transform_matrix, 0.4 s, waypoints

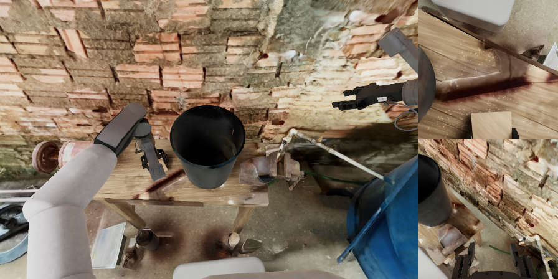R 513 -354 386, 55 43 -71, 62 -79 0, 54. L 536 231 41, -4 -2 -100, -34 94 0, 61. Camera 119 54 837, 54 -5 -84, -9 -100 0
right matrix: 0.561 0.616 0.552 0.513 0.438 -0.787 0.434 -0.354 0.702 -0.002 -0.712 0.386; gripper: 0.054
left matrix: -0.941 -0.336 -0.040 0.536 -0.336 0.942 -0.019 0.231 0.044 -0.004 -0.999 0.041; gripper: 0.061

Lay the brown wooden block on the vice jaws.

right matrix: 0.562 0.616 0.552 0.513 0.438 -0.788 0.433 -0.355 0.702 -0.002 -0.712 0.386
left matrix: -0.889 -0.450 0.089 0.481 -0.453 0.830 -0.327 0.238 0.073 -0.331 -0.941 0.174; gripper: 0.020
